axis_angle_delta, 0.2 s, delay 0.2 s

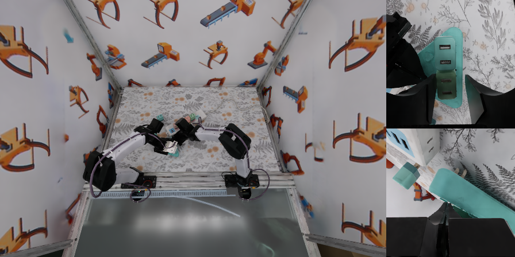R 237 129 52, 15 63 -76, -65 -52 -56, 0. L 183 144 67, -8 -54 -84, -92 35 -14, 44. Camera -160 -4 943, 48 -2 -87, -2 -100 1

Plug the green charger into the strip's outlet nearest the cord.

right position: -0.2 -0.6 -0.5; rotation: -0.90 0.31 -0.30 1.7
left position: 0.5 0.2 0.0; rotation: 0.38 -0.76 0.53 1.3; gripper: 4.4
